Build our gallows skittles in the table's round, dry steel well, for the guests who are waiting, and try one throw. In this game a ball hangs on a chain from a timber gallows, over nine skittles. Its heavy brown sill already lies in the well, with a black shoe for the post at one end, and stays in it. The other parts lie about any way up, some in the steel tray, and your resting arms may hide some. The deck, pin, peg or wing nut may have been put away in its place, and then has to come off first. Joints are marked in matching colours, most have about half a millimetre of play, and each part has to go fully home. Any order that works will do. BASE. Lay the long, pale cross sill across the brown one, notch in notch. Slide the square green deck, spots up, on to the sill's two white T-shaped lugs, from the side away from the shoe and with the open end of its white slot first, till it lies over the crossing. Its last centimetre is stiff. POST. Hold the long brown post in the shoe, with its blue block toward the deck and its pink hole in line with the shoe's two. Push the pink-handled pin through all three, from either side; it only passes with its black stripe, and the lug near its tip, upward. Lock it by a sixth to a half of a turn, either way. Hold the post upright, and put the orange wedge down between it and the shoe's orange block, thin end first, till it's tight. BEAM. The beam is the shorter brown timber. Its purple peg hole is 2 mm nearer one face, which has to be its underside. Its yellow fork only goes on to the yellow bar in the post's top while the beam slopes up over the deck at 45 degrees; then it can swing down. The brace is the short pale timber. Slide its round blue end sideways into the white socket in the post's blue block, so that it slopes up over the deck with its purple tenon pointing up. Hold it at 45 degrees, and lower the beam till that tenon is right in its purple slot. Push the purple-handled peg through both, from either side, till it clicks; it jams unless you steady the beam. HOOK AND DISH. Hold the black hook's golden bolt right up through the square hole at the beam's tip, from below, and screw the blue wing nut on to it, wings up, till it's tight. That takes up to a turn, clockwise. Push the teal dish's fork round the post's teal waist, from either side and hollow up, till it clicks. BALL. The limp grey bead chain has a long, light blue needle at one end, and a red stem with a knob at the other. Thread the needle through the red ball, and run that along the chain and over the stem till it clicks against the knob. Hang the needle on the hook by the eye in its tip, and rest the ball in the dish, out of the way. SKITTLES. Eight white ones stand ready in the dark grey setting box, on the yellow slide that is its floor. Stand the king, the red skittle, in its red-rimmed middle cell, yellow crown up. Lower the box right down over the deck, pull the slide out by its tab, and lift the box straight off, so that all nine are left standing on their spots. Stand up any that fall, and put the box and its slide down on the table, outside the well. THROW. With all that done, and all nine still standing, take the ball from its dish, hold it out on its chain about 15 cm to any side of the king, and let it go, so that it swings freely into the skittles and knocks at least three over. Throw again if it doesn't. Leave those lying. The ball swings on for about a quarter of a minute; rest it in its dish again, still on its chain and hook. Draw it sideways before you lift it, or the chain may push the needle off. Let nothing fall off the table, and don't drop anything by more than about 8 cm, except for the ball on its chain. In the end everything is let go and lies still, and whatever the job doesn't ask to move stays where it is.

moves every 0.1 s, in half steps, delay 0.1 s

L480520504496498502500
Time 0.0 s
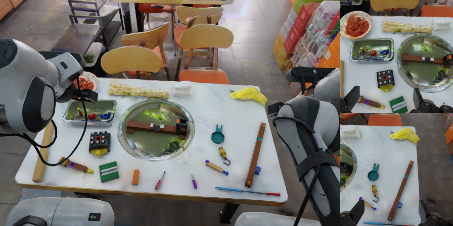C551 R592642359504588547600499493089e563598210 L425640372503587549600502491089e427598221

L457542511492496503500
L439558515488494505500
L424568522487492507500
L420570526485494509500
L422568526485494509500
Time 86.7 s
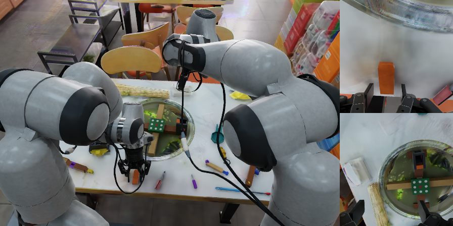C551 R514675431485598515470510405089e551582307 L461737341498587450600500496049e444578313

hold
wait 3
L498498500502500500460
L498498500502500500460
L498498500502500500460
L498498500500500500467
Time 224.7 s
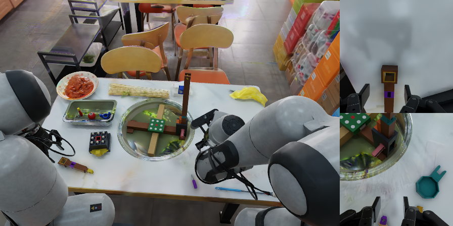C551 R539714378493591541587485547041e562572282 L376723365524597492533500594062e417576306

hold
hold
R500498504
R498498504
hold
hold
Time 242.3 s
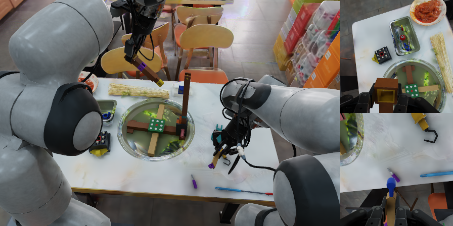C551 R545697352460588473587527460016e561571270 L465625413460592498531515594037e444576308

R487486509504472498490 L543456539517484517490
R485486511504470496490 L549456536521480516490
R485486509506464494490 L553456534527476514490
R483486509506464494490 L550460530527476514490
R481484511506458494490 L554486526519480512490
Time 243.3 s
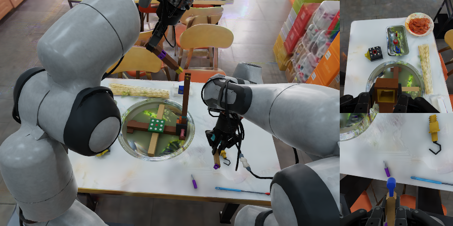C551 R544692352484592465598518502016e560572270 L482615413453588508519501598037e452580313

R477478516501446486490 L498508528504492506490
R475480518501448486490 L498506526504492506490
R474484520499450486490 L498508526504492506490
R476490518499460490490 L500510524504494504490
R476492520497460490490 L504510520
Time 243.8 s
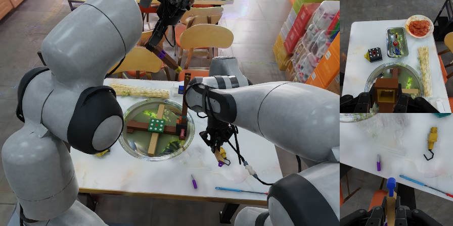C551 R543688352507594466595504531016e558572269 L482615415451587508517500599037e453581314

R476492522495460490490 L503506512
R476494522495464490490 L500500504
R474498520496474496490 L496494500
R475504516496484502490 L496494496
R479506514496490504490 L496494496
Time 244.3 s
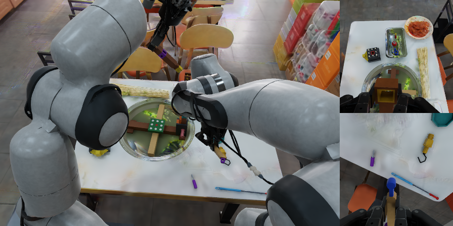C551 R542686354520592468588497547016e558572271 L482616417451587508515499599037e454582317

R483506513496494504490 L498498494
R483506513496494506490 L498500494
R481504513496494506490 L496500494
R483504511496494504490 L496500494
R487504507 L496500496
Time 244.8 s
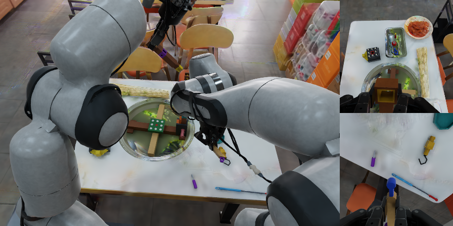C551 R540686355520592467587498549016e558572273 L482616417451587508515499599037e454582317

R494502504 L496500496
L496502496
L496502496
R504496498 L498502498
R504498498
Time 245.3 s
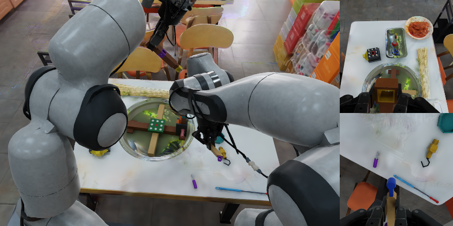C551 R539687355520592466587500550016e559572276 L482615416451587508515499599037e454582316

R502498498
hold
L502502504
L502500504
R502498498 L502500504
R502498498 L502500504
R502498498
R502498498
R502498498
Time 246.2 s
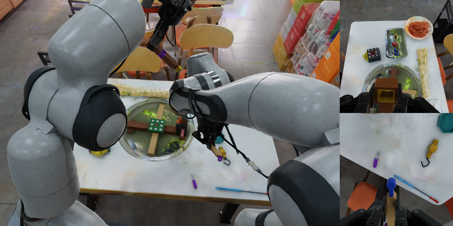C551 R539687355520592466587500550016e559572276 L482616416451587509515499599037e453582316

hold
R502500496
R502502496
R502502496
R500498500501488492490
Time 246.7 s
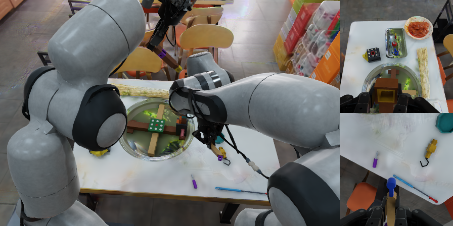C551 R539686355520592467587499550016e559572275 L482616417451587509515499599037e453582316

R496492506499474484490
R489486509498460476490
R479482514496454474490
R470482522494454473490
R468484530492454473490
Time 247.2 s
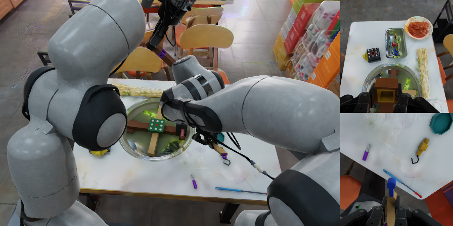C551 R541683355541587474573485567016e558572275 L482616417451587509516499599037e453582316

R467488534490456473490
R465492535488458473490
R463496537486458473490
R461498537486460471490
R459498537486462471490
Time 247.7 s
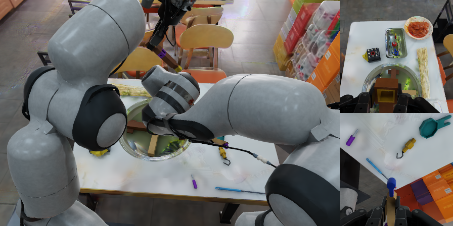C551 R539678359566574488545474586016e557573282 L482616417451587509516499599037e453582316

R457500537486462471490
R455500537486462471490
R455500537486462471490
R455502535486464469490
R455502535486464469490
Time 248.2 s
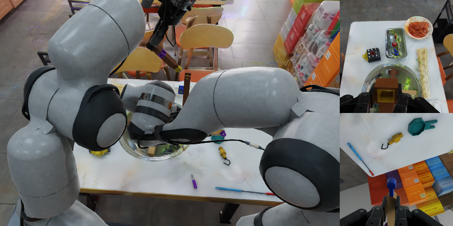C551 R536674364583556505515470594016e556576294 L482616417451587509516499599037e453582316

R455504535484464469490
R457504535482462469490
R457504535480462468490
R459504535479462466490
R457502535479464466490
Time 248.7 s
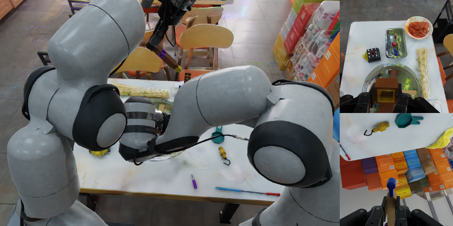C551 R531670370591533526482474595016e551580303 L482616417451587509516499599037e453582316

R457504535479464464490
R459506535479464464490
R461508535479464462490
R465510533479464462490
R469512532479464460490
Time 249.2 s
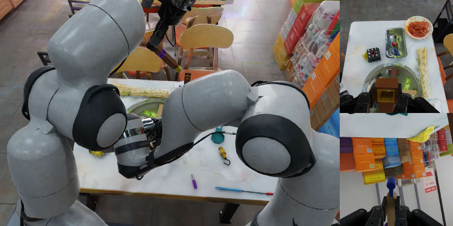C551 R525666377588513546455487589016e547584308 L482616417451587508516499599037e453582316

R471512532479462458490
R472512530479462458490
R472510530479462458490
R472510528481462458490
R470510528481462456490
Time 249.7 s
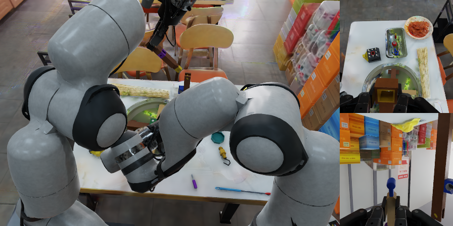C551 R520663382577497564436504577016e545585308 L482616417451587508516499599037e453582316

R470510528481462456490
R470510528481460456490
R472508530481460458490
R472506528481460458490
R474500528481460456490
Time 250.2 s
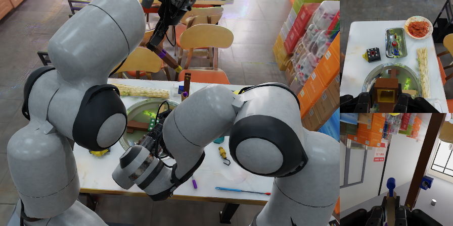C551 R513663388557484581424526559016e546584307 L482616417451587509516499599037e453582316

R476498526481458456490
R478500526483458457490
R480500525483458457490
R482500525483460457490
R480502523483460457490
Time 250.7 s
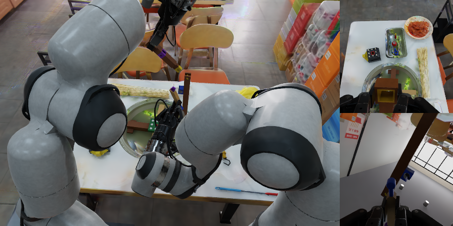C551 R507661393529479593420548536016e549579299 L482616417451587509516499599037e453582316

R480500521485460457490
R480502521485460457490
R484502523487460457490
R493504513488472469490
R503506516492484479490
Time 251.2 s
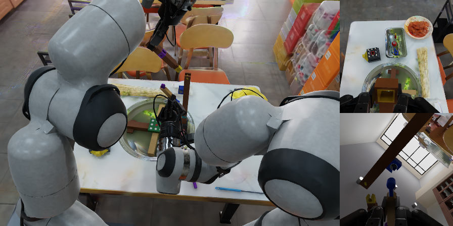C551 R502659399500481598427567513016e554575289 L482616417451587509516499599037e454582316

R505508514495494488490
R501512518495496492490
R502518522492498493490
R504520526492500495490
R502520528492500495490
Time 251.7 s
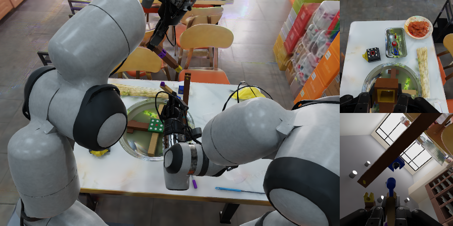C551 R503658400496480598429570511016e556574285 L482616417451587509516499599037e454582316

R499518532492500495490
R496520528492500495490
R496522526492500497490
R494522522492500497490
R492524519492500497490
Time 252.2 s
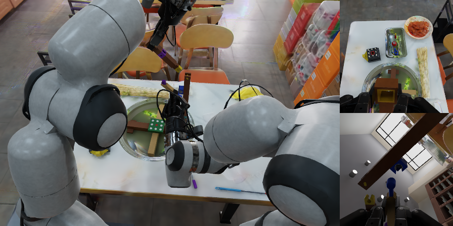C551 R504657402496479598430570512016e556574286 L482616417451587509516499599037e454582316

R492524519492500497490
R494524520490500497490
R495524518492502497490
R495518514494502498490
R495512508
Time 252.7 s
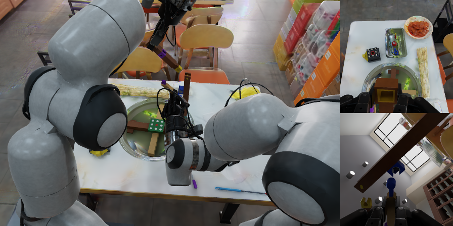C551 R503660404496483598431572510016e556574287 L482616417451587509516499599037e454582316

R494508504
R496502500
R498498496
R498496494
R500496494
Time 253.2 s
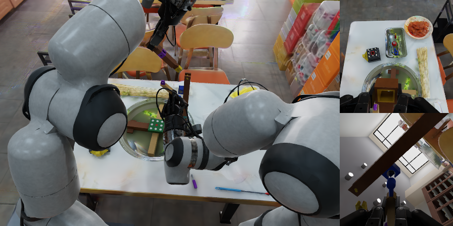C551 R503661405496484599431572509016e556574290 L482616417451587509516499599037e454582316

R502496496
R504496496
R504496496
R504496496
R502496496
R502496496
R502496496 L502504502498500500490
R504496496 L506506506496500498490
R504496496 L507508509
R504496496 L511510509
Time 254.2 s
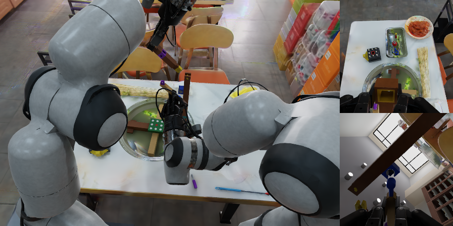C551 R502661405496484599431572509016e556574289 L482616417451587508515500599037e454582317

R504496496 L513512507
R502496496 L514512503
R502496496 L510508503
R502496496 L506504502
R502498496 L504502502
